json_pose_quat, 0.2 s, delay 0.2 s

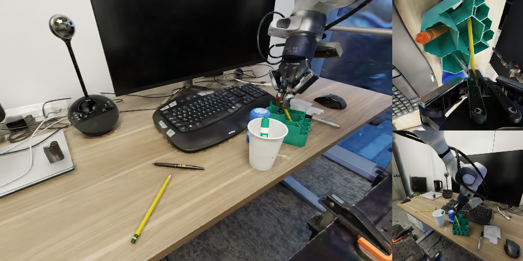R 592 -5 119, -22 39 -89, -98 -9 20, 7. Camera 256 442 370, 74 -39 -54, -49 -87 -4
{"arm": {"position": [0.592, -0.005, 0.119], "rotation": [0.068, -0.704, 0.671, 0.222], "gripper": 0.007}}

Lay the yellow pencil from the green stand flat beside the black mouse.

{"arm": {"position": [0.594, -0.002, 0.131], "rotation": [0.068, -0.704, 0.671, 0.223], "gripper": 0.000}}
